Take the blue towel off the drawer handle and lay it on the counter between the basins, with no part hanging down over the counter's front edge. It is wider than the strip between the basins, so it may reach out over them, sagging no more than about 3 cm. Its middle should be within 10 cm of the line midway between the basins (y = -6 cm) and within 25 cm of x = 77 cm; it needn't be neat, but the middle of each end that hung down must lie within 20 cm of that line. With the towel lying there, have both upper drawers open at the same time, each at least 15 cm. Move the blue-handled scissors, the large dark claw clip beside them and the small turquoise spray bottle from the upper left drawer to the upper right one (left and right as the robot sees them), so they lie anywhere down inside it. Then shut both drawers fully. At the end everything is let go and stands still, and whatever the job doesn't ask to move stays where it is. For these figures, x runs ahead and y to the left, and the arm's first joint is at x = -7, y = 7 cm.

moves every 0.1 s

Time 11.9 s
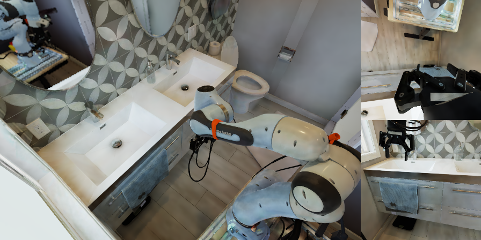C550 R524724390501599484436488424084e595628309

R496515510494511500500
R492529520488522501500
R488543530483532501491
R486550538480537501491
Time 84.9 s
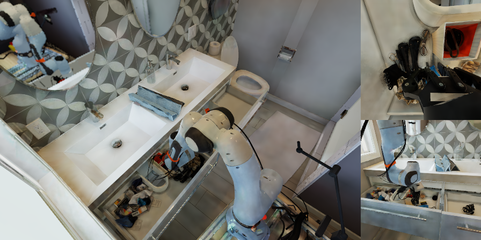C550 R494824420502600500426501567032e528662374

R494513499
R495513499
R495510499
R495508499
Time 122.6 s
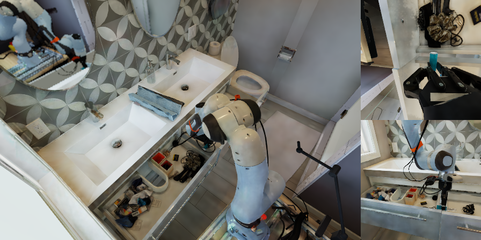C550 R548799446519597485426524562022e547649376

R544513564504498506490
R541519559504498506490
R531534546503498505490
R523546536502498504490
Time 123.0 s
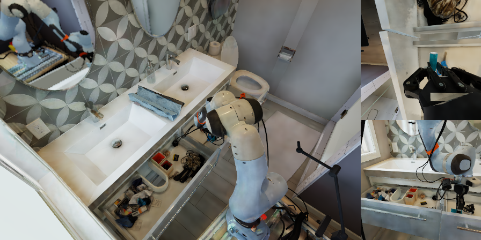C550 R560801460516598487425520563022e551654383

R515560524502498503490
R510568517502498502490
R505562513502498502490
R502552512502499502490
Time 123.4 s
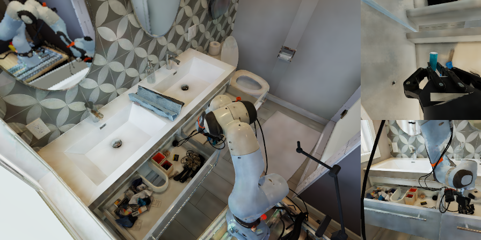C550 R564819463516598487425520563022e551666392

R501536513502499503490
R500524513502499503490
R500514512502499503490
R500508511502499503490
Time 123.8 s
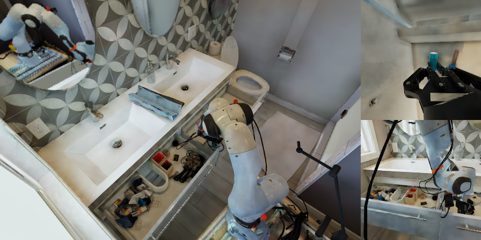C550 R564826464516598487425521563022e550673395

R500505510502499503490
R500504509502499503490
R501504508502499503490
R502504506501499503490
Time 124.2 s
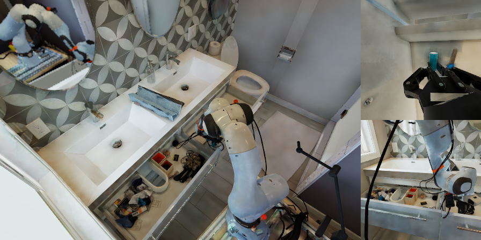C550 R564826465515598488424519563022e551673395

R502504504
R501502502
hold
R498500500
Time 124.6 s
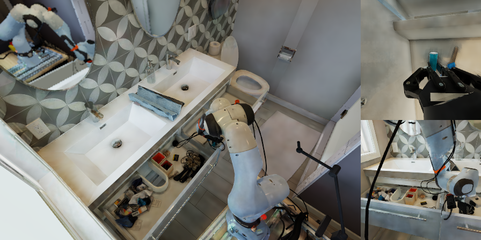C550 R564827466513598489424517562022e552674396

R498499500
hold
hold
hold
hold
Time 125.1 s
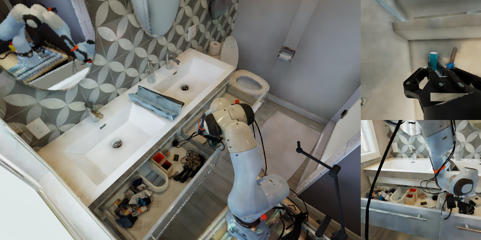C550 R564827466513599489424517562022e552674396

R501499499500500499514
R501499499500500499512
R501499499500500499512
hold
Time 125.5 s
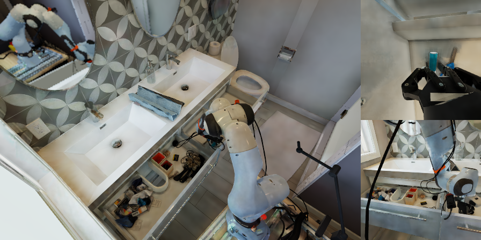C550 R564827466513599489424517562034e552674396

hold
hold
hold
hold
hold
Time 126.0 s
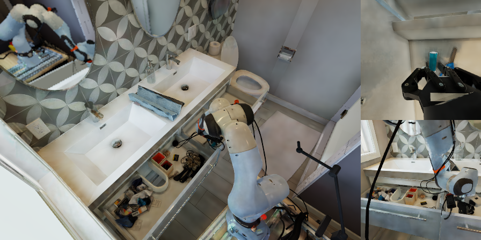C550 R564827467514598489423517562034e552674396

R501500498
R500501498
R501481502
R502462506
R502444510
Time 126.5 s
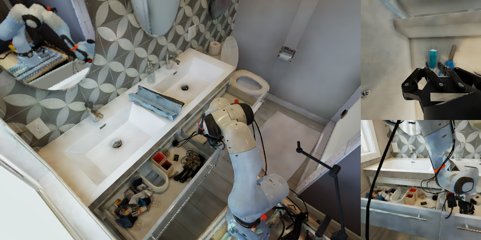C550 R565823468514598490424517562034e551672395

R501431510
R499424503498498503500
R498422496497494506500
R495421483495487511500
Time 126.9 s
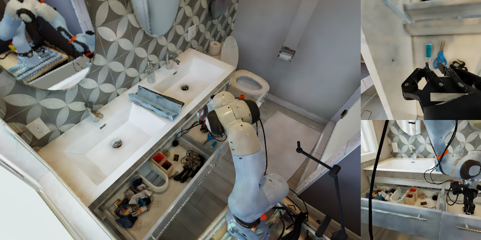C550 R564804473512599490422515561034e554661389

R492420473494482515500
R492423464494478518500
R491426459494477521500
R495440451499470520510
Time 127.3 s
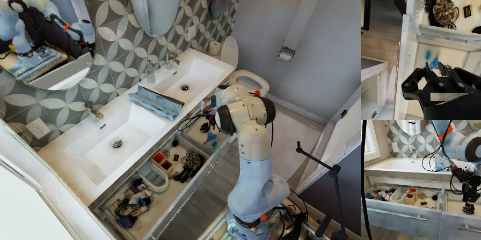C550 R563784466500599486410506543036e561647379

R499453446505465518510
R505469437510460515518
R509480432514458514511
R512486429516457514520
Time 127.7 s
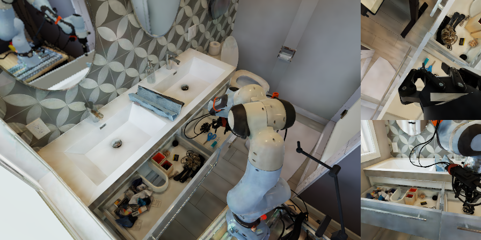C550 R565776451489599490401490506056e569636366

R514487428518457513511
R515487430519456513521
R515486433519456512512
R511494444518460511517
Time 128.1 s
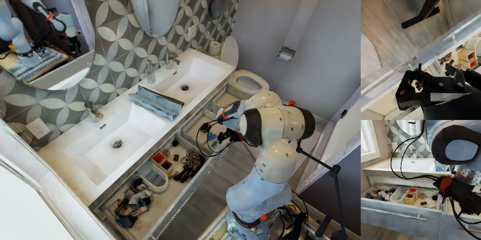C550 R570776432477597497410478463076e575629353

R507502454518463510508
R501518471515471507506
R497531483512477505500
R494543495510481503500
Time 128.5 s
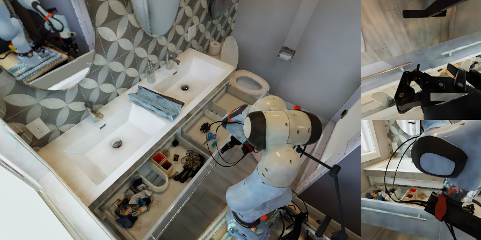C550 R569781421467594502426476437084e576628350

R491553502508482502500
R494543506505487500500
R498529509503491498500
R501515512503495498500
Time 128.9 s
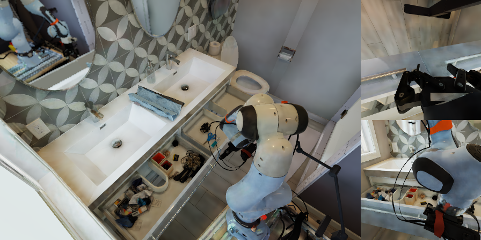C550 R567792419465594501434477428084e574632360

R502504513504497499500
R501500512504498499500
R501499510503499499500
R501499508
